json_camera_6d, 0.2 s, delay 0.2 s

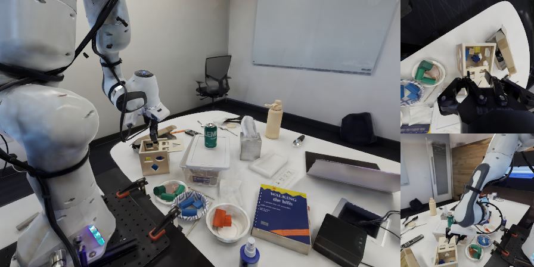R -218 22 952, -4 71 70, -12 -70 70, 48. Camera 646, -2 -89 -45
{"arm": {"position": [-0.218, 0.022, 0.952], "rotation": [-0.991, 0.058, -0.118, -0.125, -0.702, 0.701], "gripper": 0.048}}

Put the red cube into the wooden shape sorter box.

{"arm": {"position": [-0.180, 0.038, 0.914], "rotation": [-0.992, -0.007, -0.124, -0.085, -0.692, 0.717], "gripper": 0.048}}
